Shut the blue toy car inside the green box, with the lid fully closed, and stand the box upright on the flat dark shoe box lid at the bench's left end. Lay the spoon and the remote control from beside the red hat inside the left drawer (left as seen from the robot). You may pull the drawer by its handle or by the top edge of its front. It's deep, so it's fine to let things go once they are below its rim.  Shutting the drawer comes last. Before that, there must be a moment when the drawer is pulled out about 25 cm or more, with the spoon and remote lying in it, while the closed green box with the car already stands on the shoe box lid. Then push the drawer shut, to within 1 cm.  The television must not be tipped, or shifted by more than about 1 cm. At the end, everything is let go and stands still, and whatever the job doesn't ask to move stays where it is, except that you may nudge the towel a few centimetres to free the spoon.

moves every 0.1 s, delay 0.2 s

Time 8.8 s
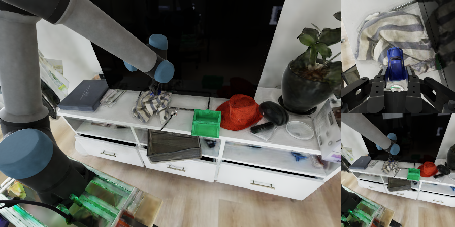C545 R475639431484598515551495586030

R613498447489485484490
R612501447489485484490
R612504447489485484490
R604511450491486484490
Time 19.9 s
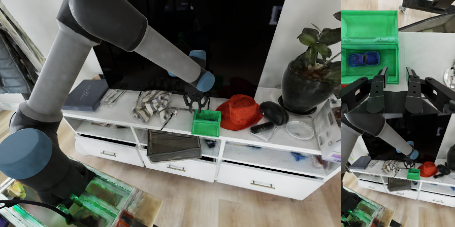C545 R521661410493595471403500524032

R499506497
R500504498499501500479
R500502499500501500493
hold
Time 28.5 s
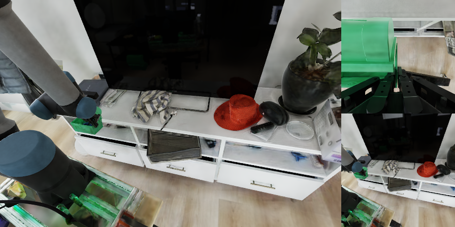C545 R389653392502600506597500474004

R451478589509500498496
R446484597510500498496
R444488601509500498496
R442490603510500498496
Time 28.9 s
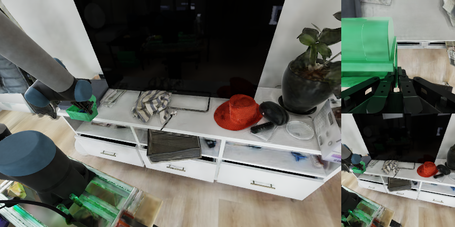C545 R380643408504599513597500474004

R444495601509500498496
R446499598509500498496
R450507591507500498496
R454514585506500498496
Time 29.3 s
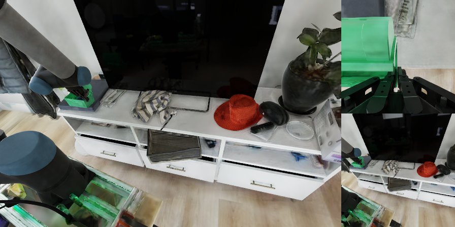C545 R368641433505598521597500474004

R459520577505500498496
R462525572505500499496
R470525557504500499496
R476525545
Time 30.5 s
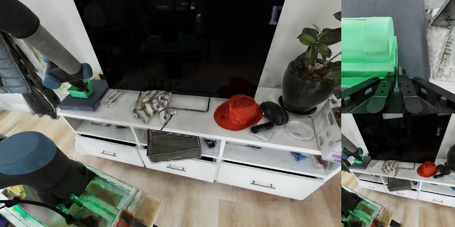C545 R350652468508595530596500474004

R500500500500500500509
hold
hold
hold
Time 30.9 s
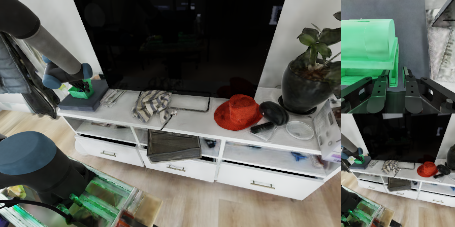C545 R350652468508595530596500474022

R499491497
R499482494
R497462487
R496443481
R494434481
R493430483
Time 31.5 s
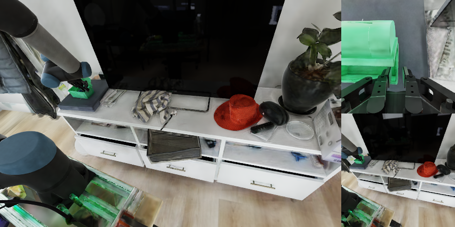C545 R349649467508595530596500474022

R489438502
R486447521
R484464542495499501500
R484478559489499503500
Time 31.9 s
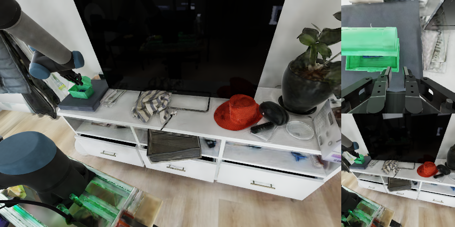C545 R347634465508595530596500474022

R485492556487499503500
R487503548487500503500
R490513527490500503500
R491520508493500502500
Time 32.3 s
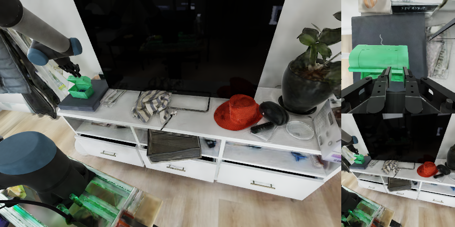C545 R343627476506597524597500474022

R492522490496500501500
R492522479
R493520476
R494519477
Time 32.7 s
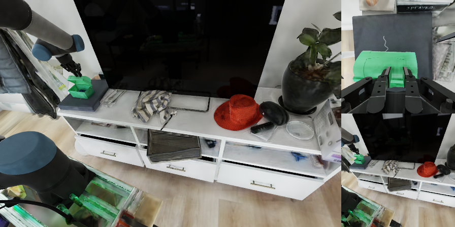C545 R341631480505598518597500474022

R495517480
R496514483
R497510488
R498506492
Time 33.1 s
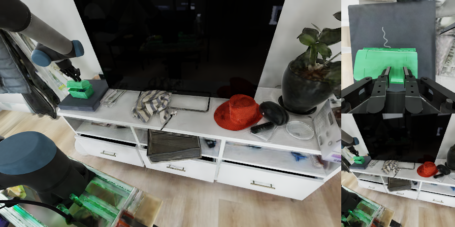C545 R340636475505599517597500474022

R499502495
R500500497
R500500498
hold
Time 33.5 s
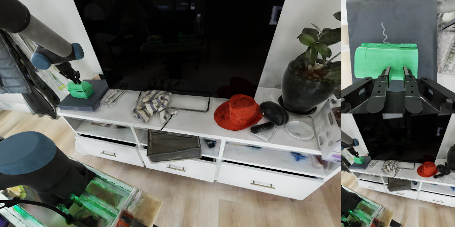C545 R339638473504599517597500474022

hold
R500497501
R500497501
R500498501
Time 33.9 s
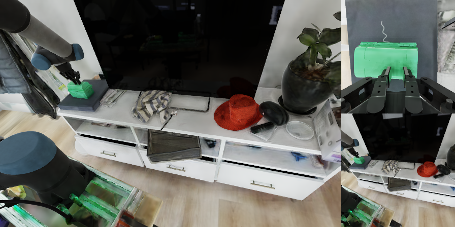C545 R339638472504599517597500474022

hold
hold
hold
hold
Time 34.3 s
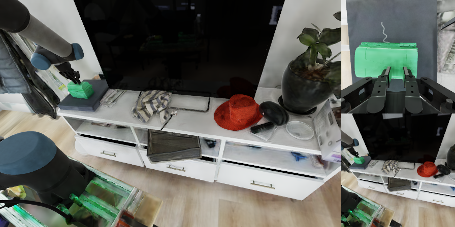C545 R339638473504598517597500474022

R498494494
R496487487
R492485470499495499514
R489485455498490497514
R483493432497478493514
R478501415496468490514
R474508400495458488500
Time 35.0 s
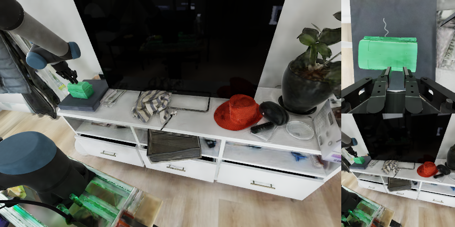C545 R337634467505598517597499478027

R471513390494452486500
R470519386493448485500
R470524384493445484500
R473540394493444483500
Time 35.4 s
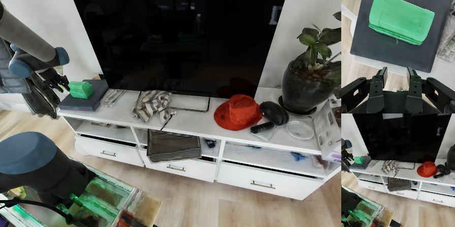C545 R331635445509598515599490509036

R476554404493443483500
R483575427494447484500
R488594446494450485500
R494609466494455486500
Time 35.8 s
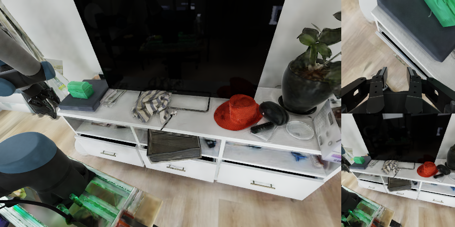C545 R324643420515598515582479553036

R498618481494458487500
R504623495494460488500
R508625505495462488500
R516623518496471491500
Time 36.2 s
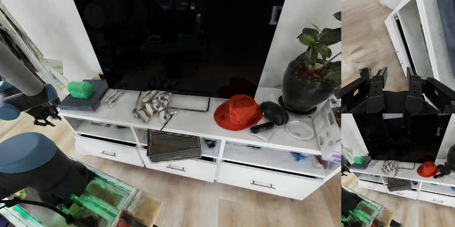C545 R321667411520596518553474581036

R523620528497480494500
R530610536498489496500
R534600541499495498500
R531581537
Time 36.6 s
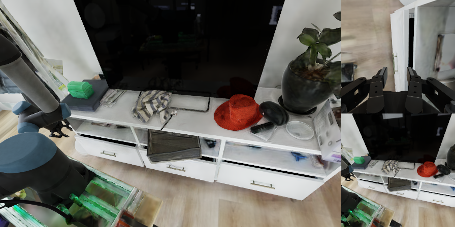C545 R324695415523595520528474592036

R527565531
R520544520
R513528511
R508517505
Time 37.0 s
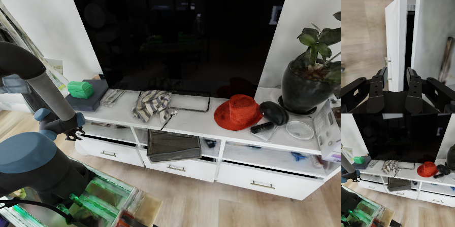C545 R330715424523595521525474593036

R505510501
R503507499
R502505498
R501503498
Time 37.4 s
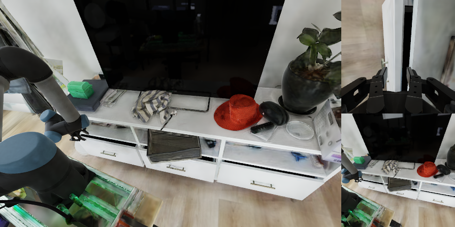C545 R333720427523595521525473593036

R501501498
hold
hold
hold
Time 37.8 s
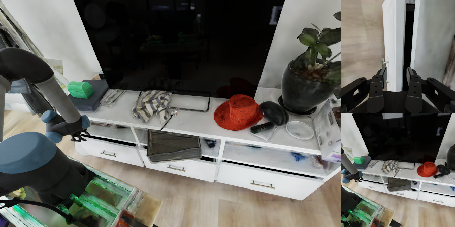C545 R333721426523595520525474593036

R500508502
R500516504
R500522505
R501525505
R501524505
R500522504
R500521503
